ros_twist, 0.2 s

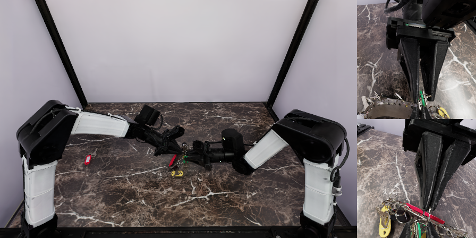R 274 -38 73, 13 96 -24, 96 -7 26, 19. L 285 -5 93, -16 -85 -51, -98 18 2, 2. Camera -171 2 656, 76 0 -65, -1 -100 0

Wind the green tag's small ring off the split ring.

right_twist: {linear: {x: 0.000, y: -0.002, z: -0.002}, angular: {x: -0.02, y: 0.03, z: 0.01}}
right_gripper: {position: 0.017}
left_twist: {linear: {x: 0.000, y: 0.000, z: 0.000}, angular: {x: 0.00, y: 0.00, z: 0.00}}
left_gripper: {position: 0.000}
